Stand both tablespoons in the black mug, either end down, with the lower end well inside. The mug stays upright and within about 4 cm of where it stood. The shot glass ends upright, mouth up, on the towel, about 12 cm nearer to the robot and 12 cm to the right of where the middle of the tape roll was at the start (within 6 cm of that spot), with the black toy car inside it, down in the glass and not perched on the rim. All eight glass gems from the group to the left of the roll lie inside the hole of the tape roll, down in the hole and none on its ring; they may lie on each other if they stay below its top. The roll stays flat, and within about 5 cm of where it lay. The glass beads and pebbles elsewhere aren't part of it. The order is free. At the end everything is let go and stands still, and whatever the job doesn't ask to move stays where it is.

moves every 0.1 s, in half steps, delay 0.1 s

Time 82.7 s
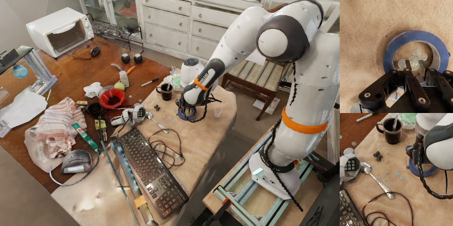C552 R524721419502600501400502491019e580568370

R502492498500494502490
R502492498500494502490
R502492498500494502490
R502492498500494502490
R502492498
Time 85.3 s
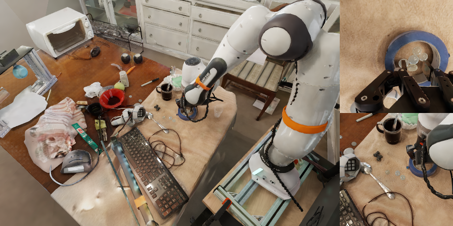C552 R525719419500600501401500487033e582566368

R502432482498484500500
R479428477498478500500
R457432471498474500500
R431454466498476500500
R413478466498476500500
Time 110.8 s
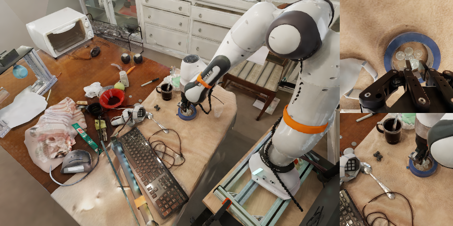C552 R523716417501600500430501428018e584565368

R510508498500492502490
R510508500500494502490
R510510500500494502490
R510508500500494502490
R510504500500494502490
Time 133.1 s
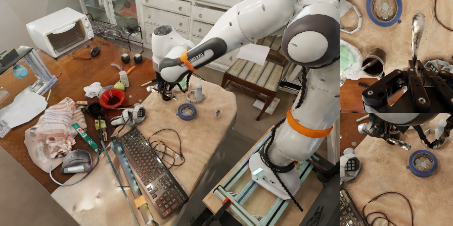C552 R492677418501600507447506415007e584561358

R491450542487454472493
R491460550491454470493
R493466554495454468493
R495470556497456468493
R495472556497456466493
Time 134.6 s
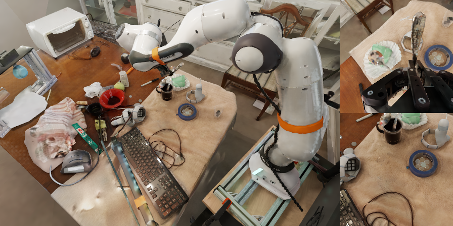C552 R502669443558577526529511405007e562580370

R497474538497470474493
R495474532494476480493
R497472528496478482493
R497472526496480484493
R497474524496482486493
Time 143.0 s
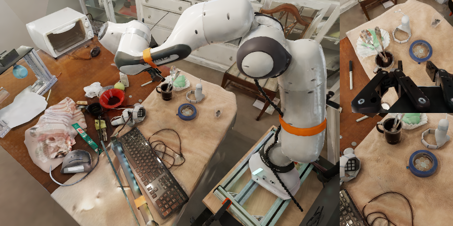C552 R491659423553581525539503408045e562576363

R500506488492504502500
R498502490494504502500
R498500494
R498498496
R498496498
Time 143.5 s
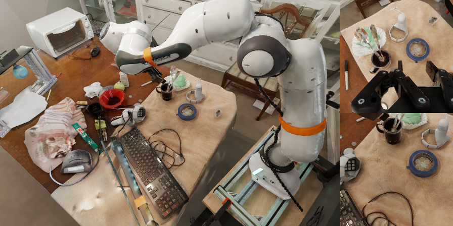C552 R491661422553582522538500407045e562576364

R498496500
R498496500
hold
hold
hold
hold
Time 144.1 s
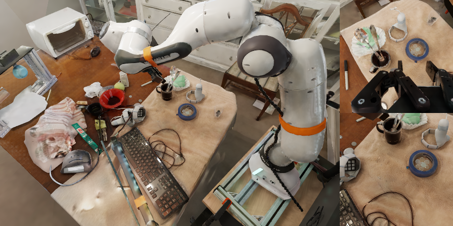C552 R491660421553582521537500407045e562576364

hold
hold
R498504500
R498504500
R498504500
R498504500
R498504502
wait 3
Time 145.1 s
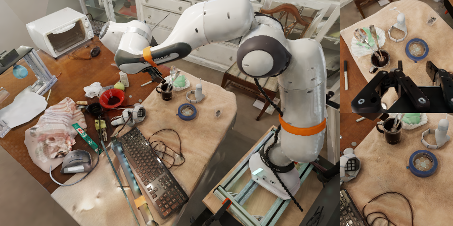C552 R491660421553582521537500407045e562576364

hold
hold
hold
hold
hold
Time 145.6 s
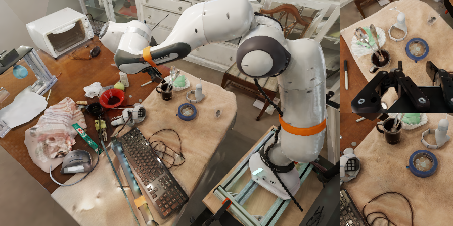C552 R491660421553582521537500407045e562577364

done
